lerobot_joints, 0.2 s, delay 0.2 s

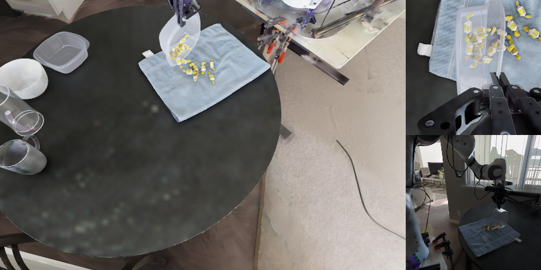R joints 0 17 -3 -115 -6 133 -8, 607 -45 228, 3 -10 -99, -18 98 -11, 6. Camera 973 466 695, -30 -34 -89, -75 66 0
{"j1.pos": 0.0, "j2.pos": 16.7, "j3.pos": -2.6, "j4.pos": -114.9, "j5.pos": -6.0, "j6.pos": 133.2, "j7.pos": -8.4, "grip.pos": 7}

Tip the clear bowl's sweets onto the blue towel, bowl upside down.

{"j1.pos": 5.9, "j2.pos": 24.8, "j3.pos": -7.1, "j4.pos": -102.9, "j5.pos": -19.3, "j6.pos": 129.5, "j7.pos": 1.7, "grip.pos": 0}
